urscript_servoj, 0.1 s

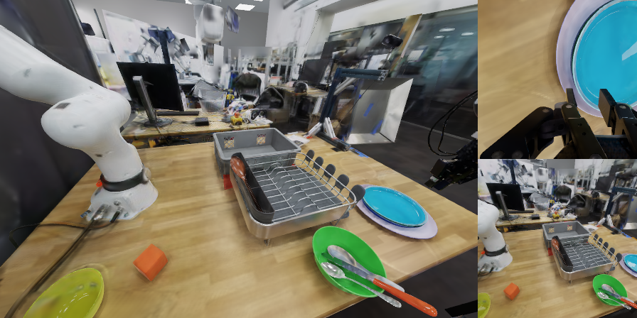R joints -29 24 -1 -131 31 149 -37, 451 -229 119, 9 24 -97, 36 90 26, 30. Camera 272 552 469, 80 -25 -55, -28 -96 2
servoj([-0.5058, 0.4131, -0.0225, -2.2891, 0.5416, 2.5947, -0.6485])
rq_move(168)

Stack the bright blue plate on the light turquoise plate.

servoj([-0.3927, 0.2318, -0.1224, -2.3962, 0.3261, 2.5785, -0.4233])
rq_move(169)
